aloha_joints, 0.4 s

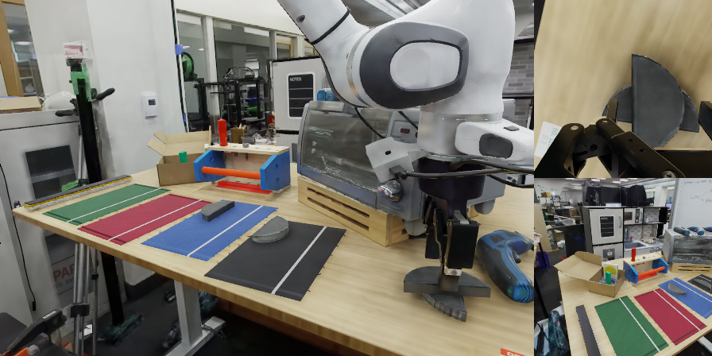R joints -11 28 -29 -116 21 138 15, 455 -379 40, -1 2 -100, 94 34 0, 72. Camera -16 -410 305, 81 52 -28, 53 -85 -5
[-0.200, 0.493, -0.510, -2.023, 0.375, 2.409, 0.257, 0.85]

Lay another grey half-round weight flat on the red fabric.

[-0.207, 0.518, -0.500, -2.023, 0.390, 2.454, 0.246, 0.85]
